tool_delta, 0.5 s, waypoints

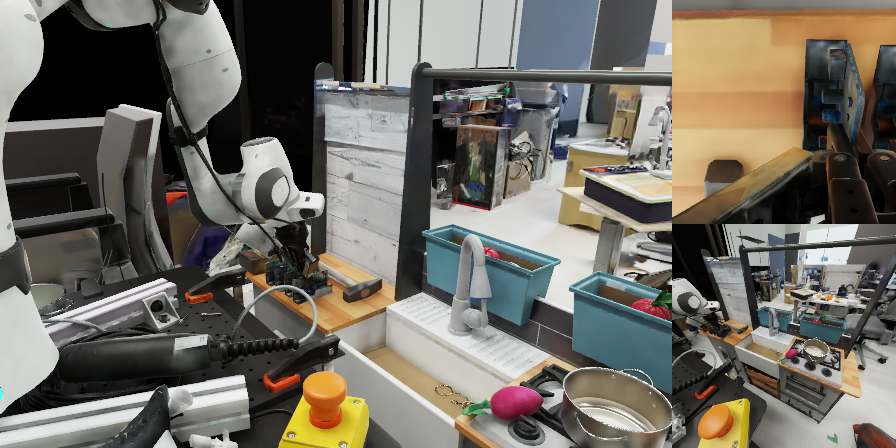R -66 467 1005, 25 95 19, -61 0 79, 5. Camera 512, 0 31 95, 100 0 0

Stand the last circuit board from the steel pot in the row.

R496500489500500500523
